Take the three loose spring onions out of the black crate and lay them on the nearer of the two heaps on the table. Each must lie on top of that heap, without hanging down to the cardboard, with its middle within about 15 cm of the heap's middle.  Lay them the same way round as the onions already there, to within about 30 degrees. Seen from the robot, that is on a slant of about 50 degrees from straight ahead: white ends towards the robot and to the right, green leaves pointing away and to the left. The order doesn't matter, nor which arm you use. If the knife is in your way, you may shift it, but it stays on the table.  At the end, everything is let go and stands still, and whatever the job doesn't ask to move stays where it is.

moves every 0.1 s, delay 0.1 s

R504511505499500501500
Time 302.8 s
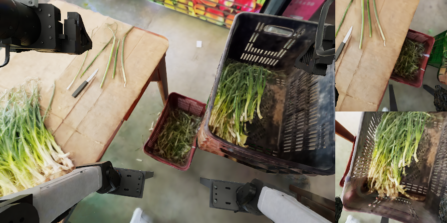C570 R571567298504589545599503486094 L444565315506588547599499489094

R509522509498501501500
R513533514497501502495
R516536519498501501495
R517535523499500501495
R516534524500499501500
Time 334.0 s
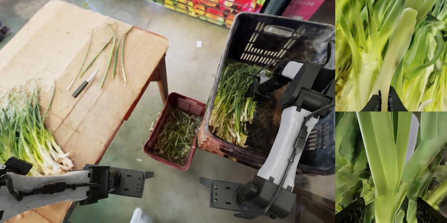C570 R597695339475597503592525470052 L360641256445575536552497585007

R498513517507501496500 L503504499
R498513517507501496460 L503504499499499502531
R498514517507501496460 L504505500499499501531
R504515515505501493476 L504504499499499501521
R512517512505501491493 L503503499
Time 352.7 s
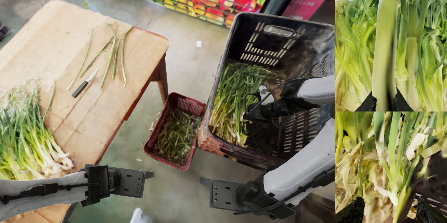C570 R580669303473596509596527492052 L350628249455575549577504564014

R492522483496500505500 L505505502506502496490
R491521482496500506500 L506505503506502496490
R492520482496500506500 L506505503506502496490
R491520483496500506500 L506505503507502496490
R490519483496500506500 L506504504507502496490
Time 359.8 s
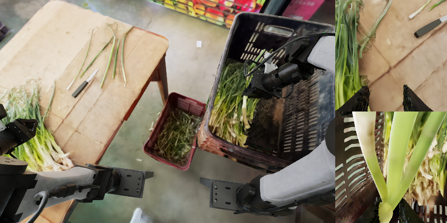C570 R563633315468595509590533472019 L379623290487574566591482538035

R481456514504508497490 L531493515499502495506
R478457513504509497490 L534494516499503494506
R475460514504509497490 L540494519499504493505
R474462515505509496490 L542493520499505493500
R474467514505509496490 L543493518500505493500
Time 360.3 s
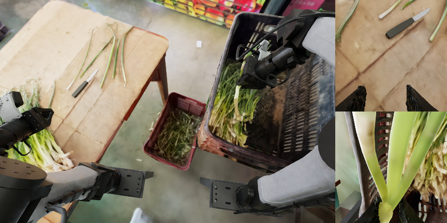C570 R553622319469594509588533466019 L391622299497573568592476530042

R474470514505509496490 L543493516500504493500
R473473515506509496490 L544494515500504493500
R473475516507509496490 L545493514500505493500
R473478515507509495490 L545493513501505493500
R473479517508509495490 L544492512501505494500
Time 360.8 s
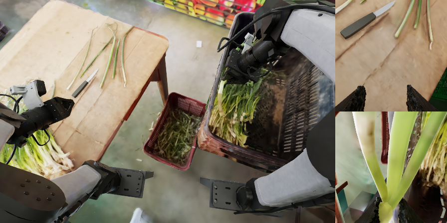C570 R540618321469595507586532460019 L409622306511573568593468519042

R472481520510509495490 L544492511502505494500
R472483522511509496490 L543490511502505494500
R472485523511510496490 L543490510503505494500
R472486525512510497490 L542489510504505495500
R471488526512510497490 L542489508505505495505
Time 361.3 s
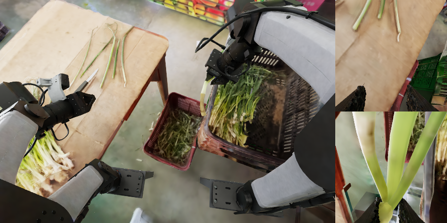C570 R527618320471596506584528454019 L428621310525572565591460509042

R470489527511509497490 L542488507505505495505
R469491528511509497490 L542487505505505495500
R469494528510509497490 L542487505505505494500
R469496527510509498490 L541487503505505494500
R469496527510509498490 L541488502505505494500
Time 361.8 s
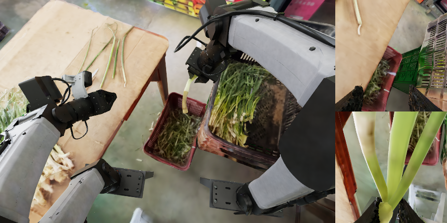C570 R514618323473596509582528450019 L447621310538568562588453497046

R468495527510509498490 L541488501506505495505
R467494527510509498490 L540488501506504495505
R477492525510508498490 L524488503505501497500
R480492524510508499490 L518488504505499498500
R482492524510508499490 L516489505505498499500
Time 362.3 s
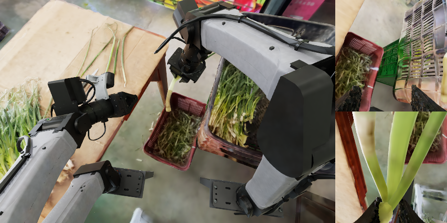C570 R502620325475596510579526445019 L464619308551563558583445486051

R481493524510507499490 L519490503506499499500
R482493522510505499490 L513490504506498500500
R484492521510505499490 L508490506506497500505
R487491521511505499490 L506489507506497500505
R488490522511504499490 L506489507506498500500
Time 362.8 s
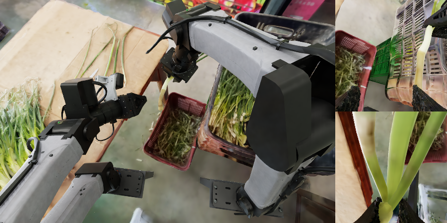C570 R497621326476597511577526442019 L471619307555562556581443483054

R489491521510504499490 L505489506506498501500
R489491521510504499490 L505489506506498501500
R490491520510504499490 L505490506506498501500
R490492519510503499490 L505490506506497501500
R491491519510503499490 L502490507506497501500
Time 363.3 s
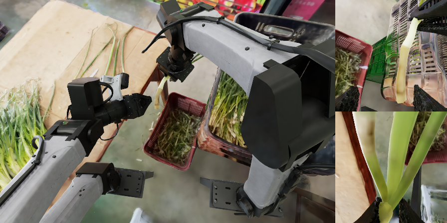C570 R494621327477597512576526441019 L475619306558561554579442481055

R492491519510503499490 L499490507506496501500
R494490519510503500490 L496490508507496501500
R495490519510502500490 L496490507506496501500
R495490519510502500490 L497489507506497501500
R495490519510502500490 L497489508506497501500
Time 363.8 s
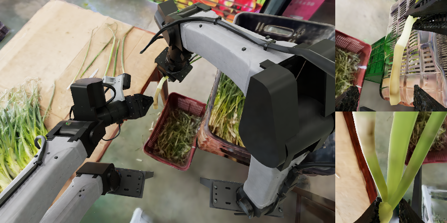C570 R493621327477597513576526440019 L476619306558561555579442481055

R495491517509502500490 L497490507506497501500
R496493512507501500490 L498493505504498501500
R498496507504501500490 L499496503
R499497503
R500498501
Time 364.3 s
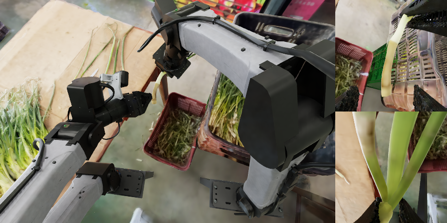C570 R492620332478595521575530441019 L475617308556558560580444480055

hold
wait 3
L503503502501501506500
L505505504503501512500
L505507508505500518500
L502507512506498522500
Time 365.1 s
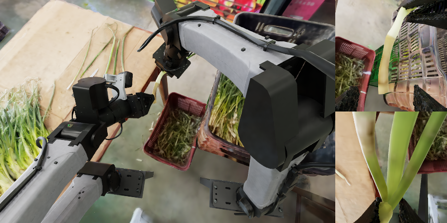C570 R492619332478595521575530441019 L478619307553562558584450477055

L499505516508497524500
L497501519510497525500
L496497522512497525500
L497496522512497525500
L497498523511497523500
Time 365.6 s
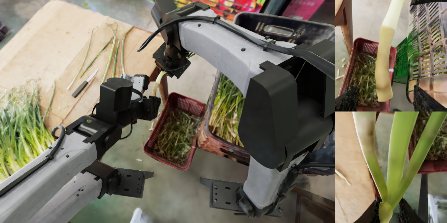C570 R492619332478595521575530441019 L481624308538570560593473474055

L497498523510497521500
L496496521509497517500
L497494520508498512500
L497493519507498507500
L498495518506498505500
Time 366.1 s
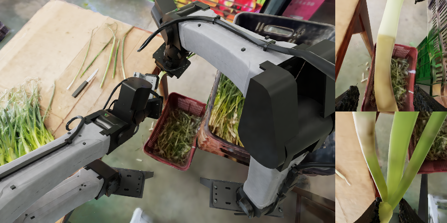C570 R492619332478595521575530441019 L481627312523573565596494473055

L500496517505499504500
L501496516505500504500
L501494514505500503500
L501492512505500503500
L501491511504500502500
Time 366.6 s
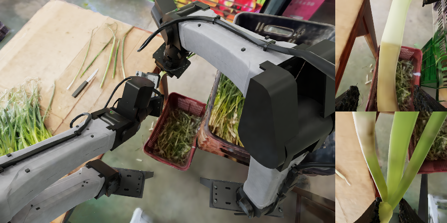C570 R492619332478595521575530441019 L481629315520572567596498474055

L500493509503500502500
L500493508502500502500
L500493508502500502500
L500495507
L499498504
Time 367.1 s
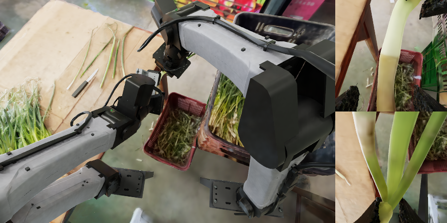C570 R492619332478595521575530441019 L482627317520570568596499473055

L498501501
hold
hold
hold
L500500500500500500460
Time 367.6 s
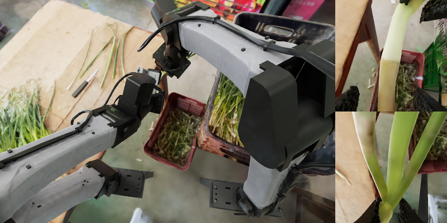C570 R492619332478595521575530441019 L482627317519570569596500473055

L500500500500500500460
L500500499500500500464
R502500500 L498501499500499500483
R502500500 L499501499500499500488
R502500500 L499501499500499500488
